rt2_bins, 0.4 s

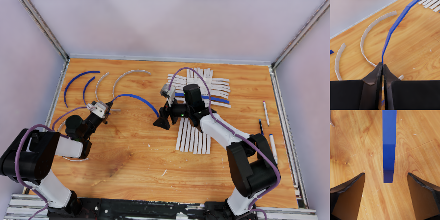R 358 -13 96, 16 90 -41, 87 -32 -37, 69. L 422 206 85, 87 -48 -8, -49 -83 -27, 1. Camera 49 -48 855, 41 1 -91, 2 -100 0

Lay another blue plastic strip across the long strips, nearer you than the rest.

0 127 128 128 127 128 129 61 128 128 128 128 128 128 255
